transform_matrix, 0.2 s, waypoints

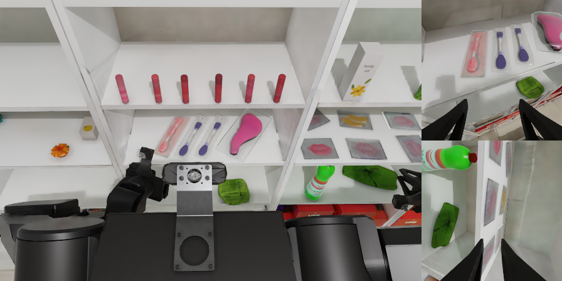R 283 -556 60, 91 19 -38, 37 8 92, 21. L 312 110 51, 84 -31 -46, -35 -94 -1, 63. Camera -144 -15 715, 65 -2 -76, -2 -100 1
right matrix: -0.204 0.373 0.905 0.283 0.979 0.075 0.189 -0.556 0.002 0.925 -0.381 0.060; gripper: 0.021
left matrix: 0.425 -0.350 0.835 0.312 -0.167 -0.937 -0.308 0.110 0.890 -0.009 -0.456 0.051; gripper: 0.063

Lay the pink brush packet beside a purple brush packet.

right matrix: -0.202 0.374 0.905 0.283 0.979 0.075 0.188 -0.556 0.003 0.924 -0.382 0.060; gripper: 0.022
left matrix: 0.436 -0.354 0.828 0.309 -0.165 -0.935 -0.313 0.108 0.885 0.000 -0.466 0.048
